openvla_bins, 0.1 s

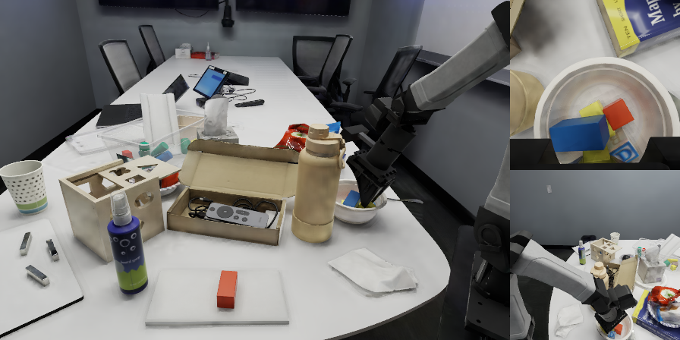R 275 76 773, -38 73 57, 70 -18 69, 28. Camera 458, 3 -90 -44

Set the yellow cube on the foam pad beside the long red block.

130 118 121 127 128 128 73
